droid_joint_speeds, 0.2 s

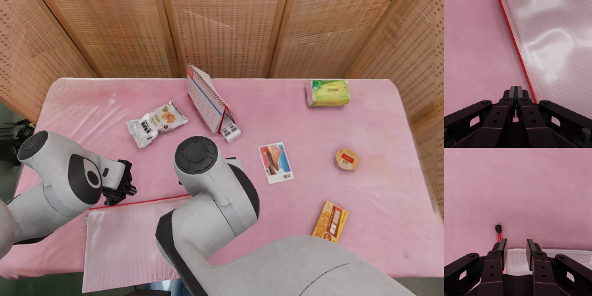R joints 13 1 23 -144 -2 146 71, 379 20 140, 1 0 -100, -98 -18 -1, 25. L joints -8 4 14 -152 -30 148 86, 393 262 78, -5 -25 -97, -99 16 1, 1. Camera 242 -29 835, 37 2 -93, 4 -100 -1

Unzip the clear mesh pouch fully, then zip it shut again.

[0.23, 0.54, -0.09, 0.34, -0.40, 0.17, 0.33, 0.70, 0.00, 0.00, 0.00, 0.00, 0.01, 0.00, -0.02, 1.00]
